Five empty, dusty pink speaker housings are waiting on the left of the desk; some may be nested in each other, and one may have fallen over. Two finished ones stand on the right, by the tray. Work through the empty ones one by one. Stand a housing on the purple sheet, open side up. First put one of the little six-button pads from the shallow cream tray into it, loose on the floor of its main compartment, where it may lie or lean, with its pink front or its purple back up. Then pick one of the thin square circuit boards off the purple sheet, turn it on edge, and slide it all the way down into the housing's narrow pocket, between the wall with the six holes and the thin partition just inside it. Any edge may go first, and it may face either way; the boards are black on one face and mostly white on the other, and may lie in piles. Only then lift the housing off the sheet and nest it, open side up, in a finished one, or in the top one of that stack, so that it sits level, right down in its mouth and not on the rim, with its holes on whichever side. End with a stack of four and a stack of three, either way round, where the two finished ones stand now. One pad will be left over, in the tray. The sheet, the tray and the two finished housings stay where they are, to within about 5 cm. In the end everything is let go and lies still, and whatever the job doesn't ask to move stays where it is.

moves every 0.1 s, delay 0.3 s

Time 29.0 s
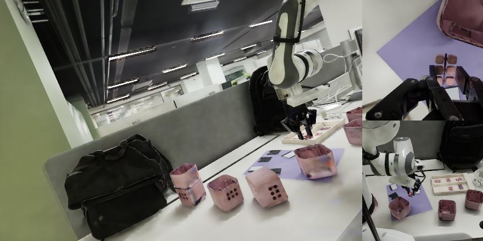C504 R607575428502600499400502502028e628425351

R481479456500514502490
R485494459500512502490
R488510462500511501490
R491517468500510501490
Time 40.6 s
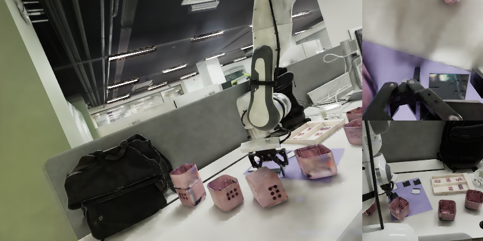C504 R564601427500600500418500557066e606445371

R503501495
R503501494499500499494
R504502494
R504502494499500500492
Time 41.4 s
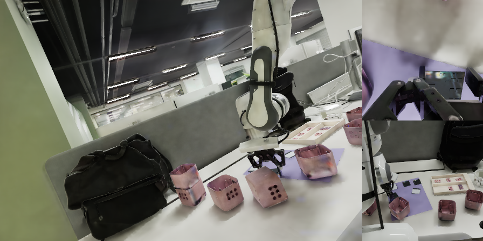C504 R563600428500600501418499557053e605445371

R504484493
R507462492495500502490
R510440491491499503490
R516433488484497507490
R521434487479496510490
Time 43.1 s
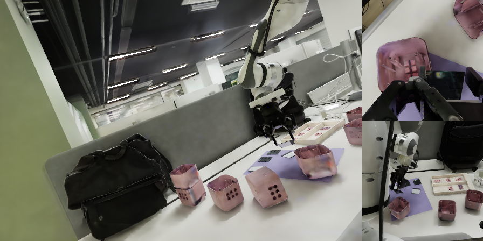C504 R584569420480578440411512545053e630440374

R505468496474497520490
R506467497474498520490
R506466498474498521490
R507465499474498521490
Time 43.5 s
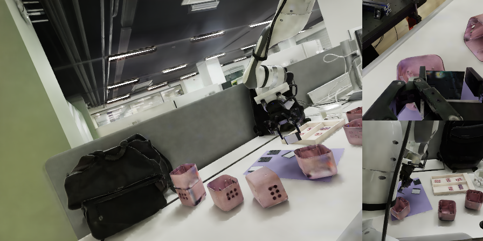C504 R589563417476557421408513538053e635449382

R508468499474499521490
R508470500475499521490
R505487502479500519490
R501501504484501517490
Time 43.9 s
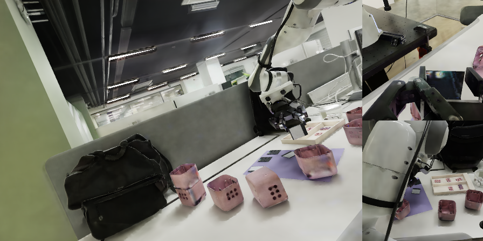C504 R595556415473531409406512531053e639460390

R498509504488501515490
R496509504491501513490
R496504505493501512490
R496499506496501511490
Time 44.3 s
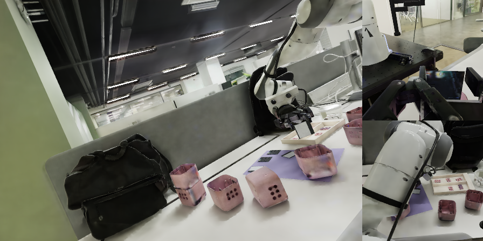C504 R599556413473510404404509528053e642473396

R495495506498501510490
R495494506500501509490
R495493505500501508490
R495494504500501508490
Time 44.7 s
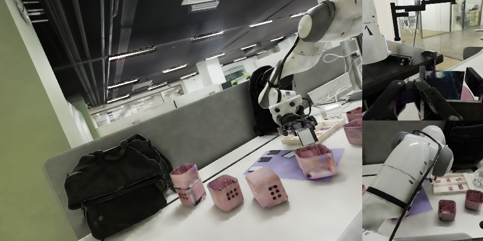C504 R600563413473502404404507527053e642483399

R495496503500501508490
R495495503500500508490
R496493503500500508490
R496491503500500508490
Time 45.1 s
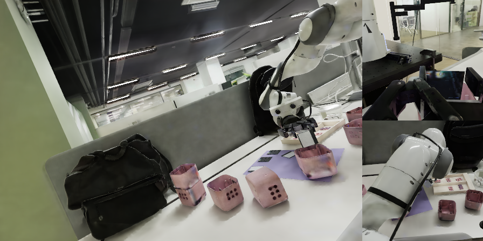C504 R600565414472502404404507528053e642485399

R496489503500500508490
R496488503500500508490
R497487503500500508490
R497489502500500506490
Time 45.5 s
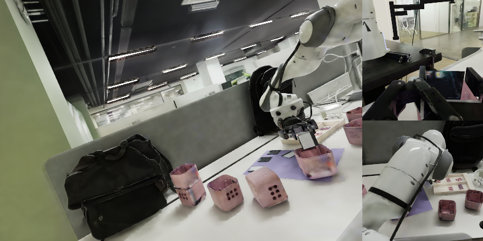C504 R599566414472501404404507528053e642487399

R497492502500501504490
R498495501500501503490
R499497500
R500498500
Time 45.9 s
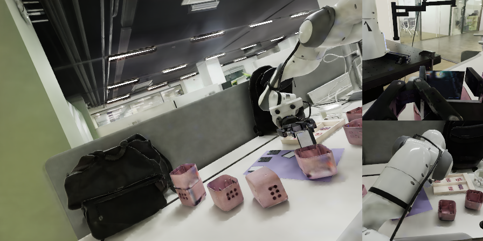C504 R599564414473501404404502527053e642487399

hold
hold
hold
R498499499
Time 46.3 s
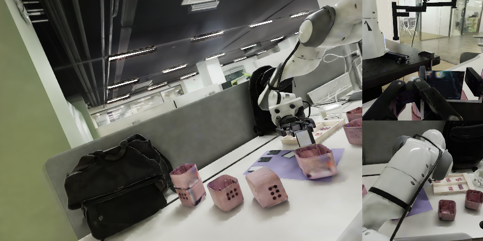C504 R599563414473500404404500527053e642487399

R498500498
R498500498
R499500498
R499500498
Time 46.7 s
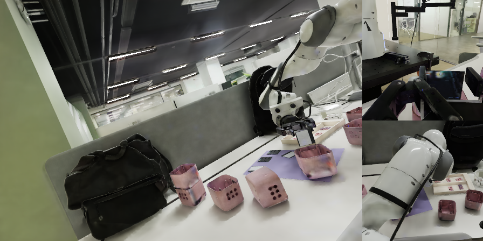C504 R599563415472500404404499528053e643487399

hold
hold
hold
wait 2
R499505501
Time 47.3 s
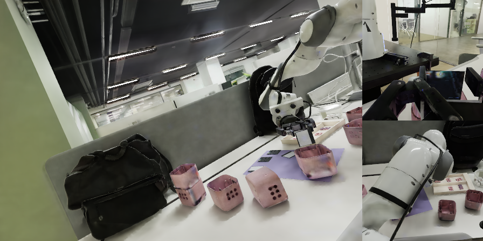C504 R598563414472499404404499528053e643487399

R499509502500501499490
R498512502
R498514502
R499513505
R500511507
R501510510
R502510513
R502513512
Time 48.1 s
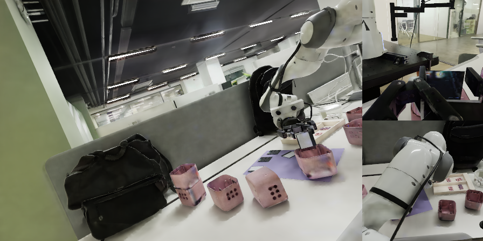C504 R598565413472499404404500529053e643489400

R501516509
R501518506
R501518504
R502518503
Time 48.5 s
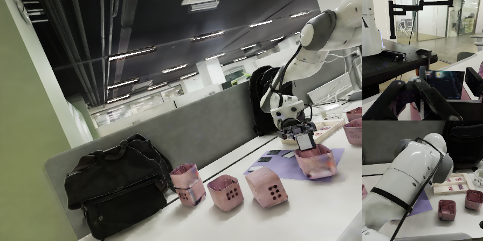C504 R598567415470499404404500530053e643491400

R502514504
R502515503
R502518502502498499490
R502521501502498498490
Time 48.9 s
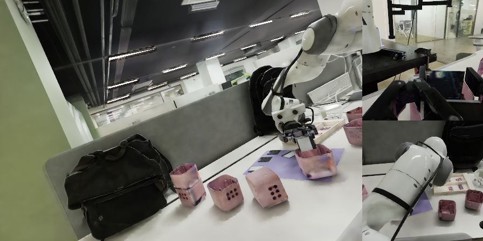C504 R598570415470498405405500530053e643494400

R502522501502498498490
R502522501502498498490
R502522501502498498490
R502522501502498498490
R502522501502498498490
R502522501502498498490
R502522501502498498490
R502522501502498498490
R501522501502498498490
R501517501502498498490
R501512500502498498490
R501505500502498498490
R501497499502498498490
R501490499502498498490
R501483498502498498490
R501478497502498498490
R501476497
R501480497
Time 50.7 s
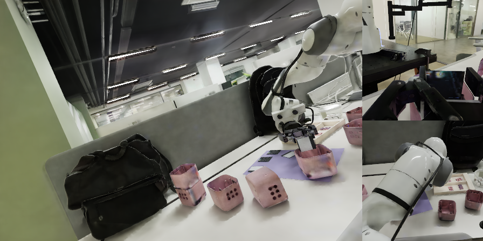C504 R598570415470497405405500530053e643494400

R502487496
R502492496
R502496496
R502497497
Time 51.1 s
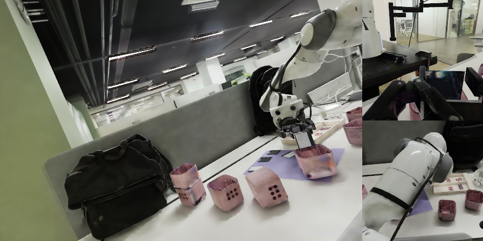C504 R598565415471499404404500529053e643490400

R502497498
R502497499
R502498500
hold
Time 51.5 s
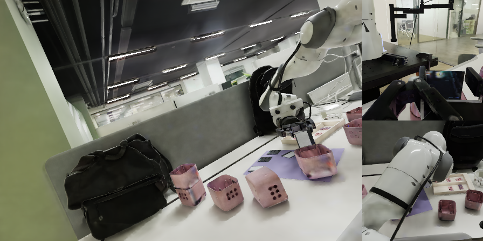C504 R598564414471498404404500529053e643488400

hold
hold
hold
hold
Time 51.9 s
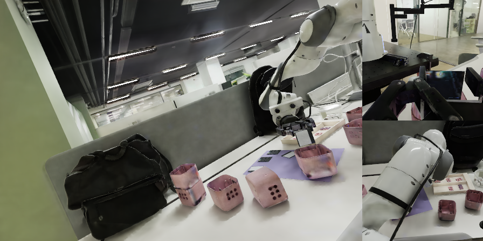C504 R598563414471499404404501529053e643487399

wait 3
R499506501
R498511502
R498513502
R498515502
R499514504
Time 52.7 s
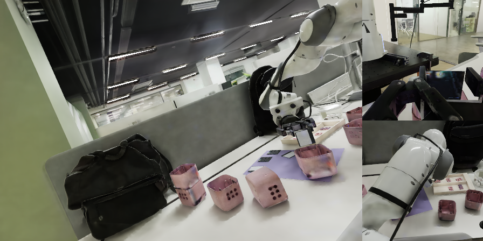C504 R598563414471500404404501529053e643486399

R500513506
R501512509
R501512512
R501515511
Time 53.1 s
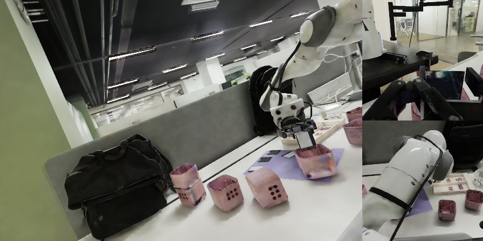C504 R598565414471500404404502529053e643487400

R501517508
R501519505
R501519503
R502518502
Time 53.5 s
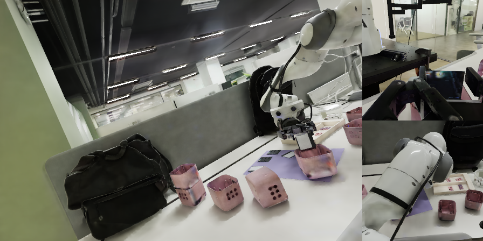C504 R598567415470501405405501530053e642490400

R502515503
R503514503
R503514502
R503515501501498502490
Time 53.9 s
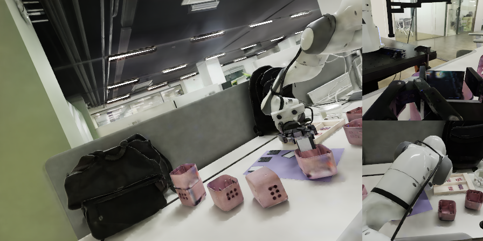C504 R598571415469500405405501531053e642493400

R503515501501498502490
R503514502
R503512502
R503511503501497500490
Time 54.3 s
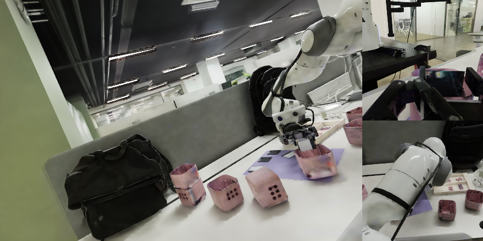C504 R598573415469499405405501531053e642495400

R503510503501497500490
R503509503501497500490
R503509503501497500490
R503508503
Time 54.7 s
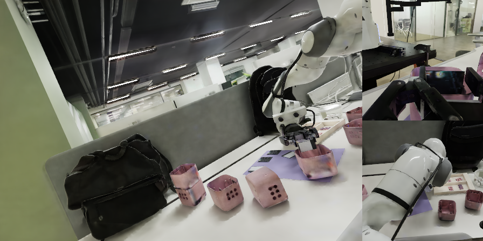C504 R598574415469499405405500531053e642495400

R503505503
R502501503
R502498503
R502497502
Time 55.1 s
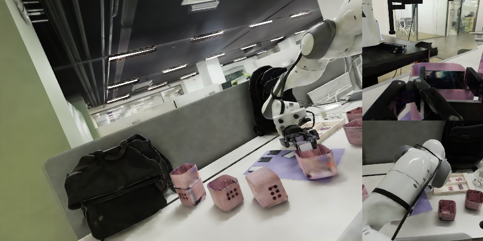C504 R598576415471500404404501529053e641497401

R501497501
hold
hold
hold
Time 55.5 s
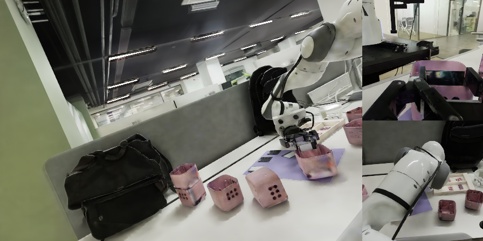C504 R598576416472500404404500528053e641499401

hold
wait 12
R500499500501501500514
R500499500501501500511
R500499500501501500511
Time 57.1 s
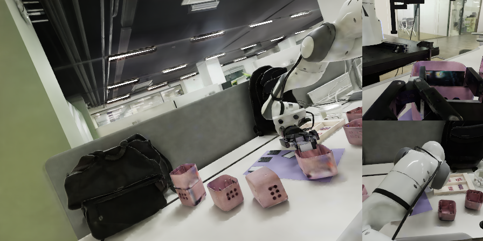C504 R598576415472499404404500528053e641499401

R500500500500501500508
hold
R499502501
R499502501
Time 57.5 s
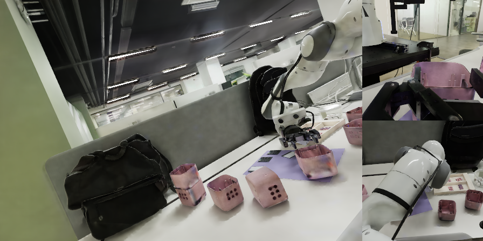C504 R598576415472500404404500528064e641498401

R498501501
R498501501
R498501501
hold
R499492501
R499483501
R501475498507500498500
R503468496513500496500
R505473493520500494472
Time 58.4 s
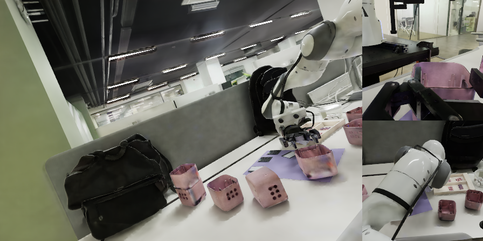C504 R598575415471500404404500529064e641497400

R508478488525500493472
R512486483527499492472
R514491480527499491486
R515495479526498491500
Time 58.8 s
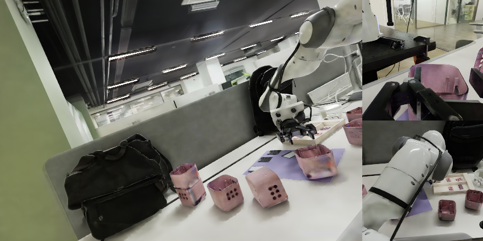C504 R597571417469513406405499531056e642485399

R515497480526499491500
R515497481527499491500
R515497483527499491500
R516495484527499491500
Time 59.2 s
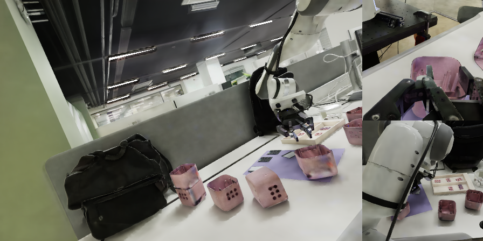C504 R598570415471540413405498531036e642461390

R515494486527498491500
R514494487528498491500
R512494488528498491500
R511493489528498491500
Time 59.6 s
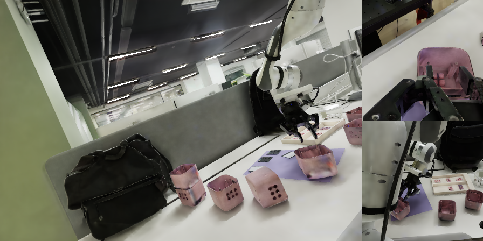C504 R600571411474563427405497532036e639444378

R511493490528498491500
R510492491528499492500
R509491492529499492500
R507490492528500492500
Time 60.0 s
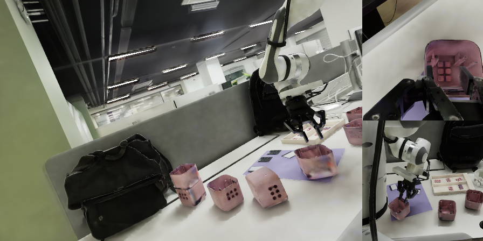C504 R603572409480582447405497531036e636431362

R505488493528500493500
R503488493528501493500
R503488494528502493500
R501490496520502495500
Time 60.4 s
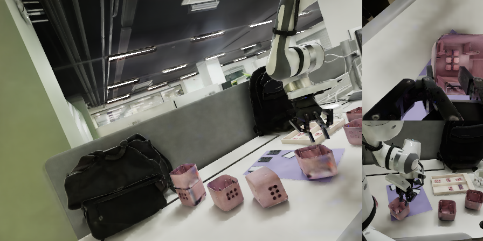C504 R606573406488595471404497528036e632424347

R499493498513502497500
R497495503508502499500
R495498507506502500500
R494500508505502500500
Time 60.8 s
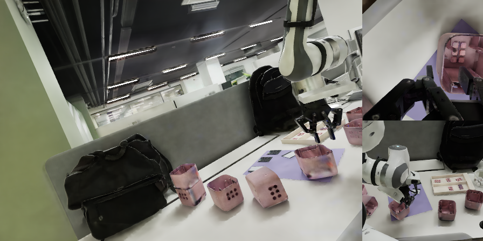C504 R608574403495600494404497527035e629420335

R493499507503502500500
R492498507
R491497508
R491497509
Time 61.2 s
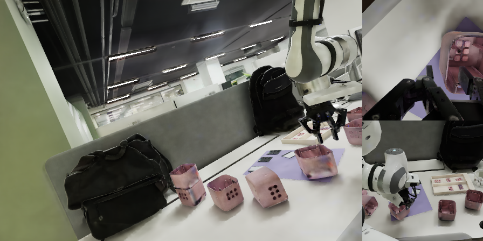C504 R609574402496600500404496528035e628420333

R491497509
R491497508
R492498507
R495499506
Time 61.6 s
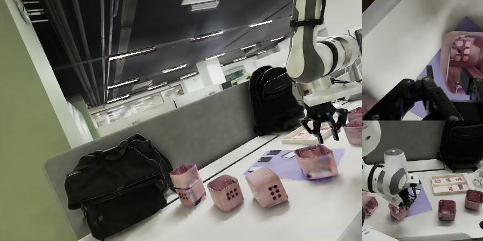C504 R609574402496600501404496528035e628420333

R498500503
hold
R501502500
R501502499
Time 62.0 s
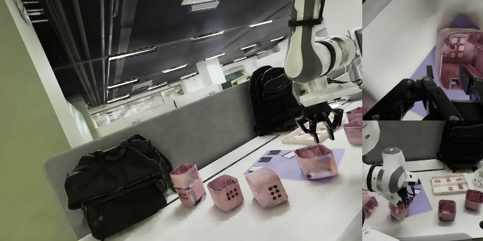C504 R607573404496600502404496528035e628420333

hold
hold
hold
hold
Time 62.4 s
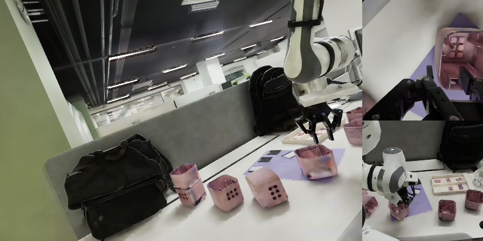C504 R607574404496600502404495529035e628420334

hold
R501503500
R501508500
R501514500
R500519501
R500523501
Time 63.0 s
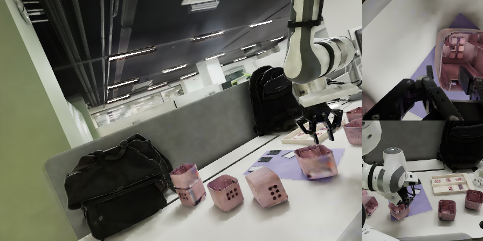C504 R607574404496600501404496528035e628420335

R500525502
R500523502
R499521503
R498515502
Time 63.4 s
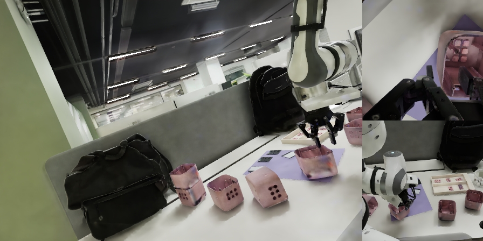C504 R608578404497600501404497527035e629421340

R497509500
R497504500502500501486
R497501501502500501486
R498499501502500501486
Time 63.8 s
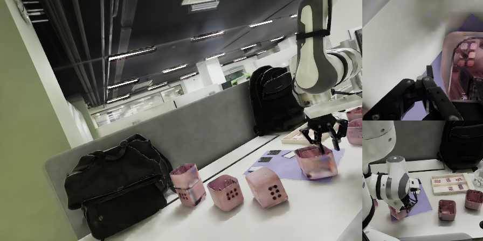C504 R608584404497600500404497528035e630424347

R498499501
R498499501
hold
R499500498
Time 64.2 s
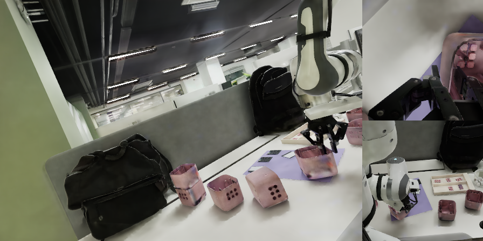C504 R608585404496600500404496527021e630424349

R499500497
R500501497
R501501497
R502501498
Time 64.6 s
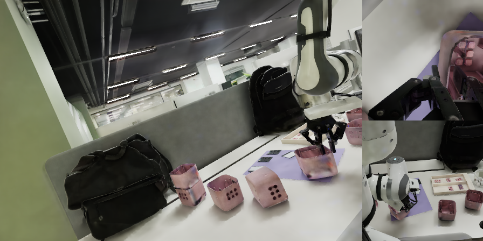C504 R607585404496600501404495527021e630424349

R502500499500501500478
R501500500500501500478
R500500500500501500479
R500499500500501500493
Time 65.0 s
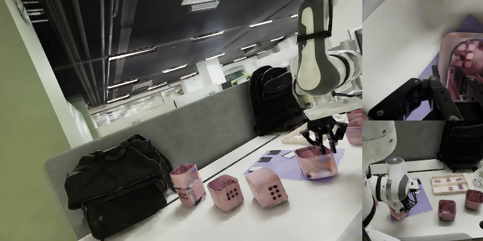C504 R607585404496600501404495527021e630424349

hold
hold
hold
hold
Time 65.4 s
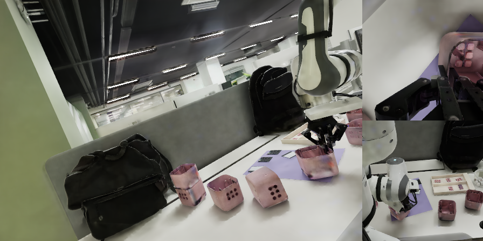C504 R608585404496600502404495528004e630424349

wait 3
R500492500
R500484500
R504465502
R510446505501496499496
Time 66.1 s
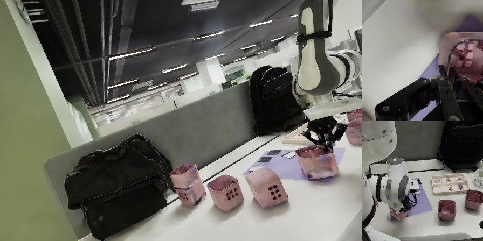C504 R608585404495600501404495529004e630424348

R530437517503494499496
R545434526505492499496
R552447529506492500496
R552462528505493501496
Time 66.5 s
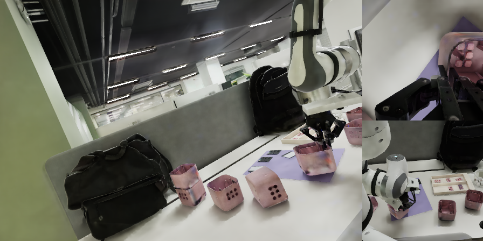C504 R607579404493600500405494530004e630422342

R548475527503493502496
R534485521501494502496
R532487523501494503496
R533487525502493503496
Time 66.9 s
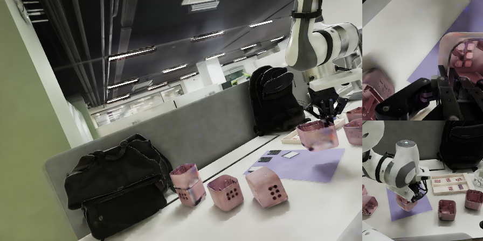C504 R622565411494600505403493525004e630419326

R537487528502493503496
R531489524501494503496
R533490526501494503496
R534491527501494503496
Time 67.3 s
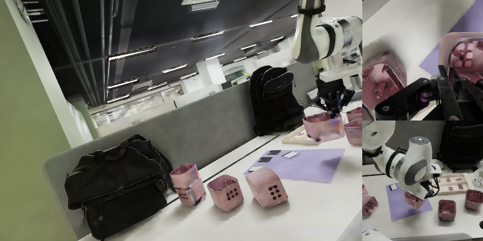C504 R632562416492599507403491521004e632419326

R539491530501493503496
R533493526500494503496
R535493527501494503496
R536493529501494503496
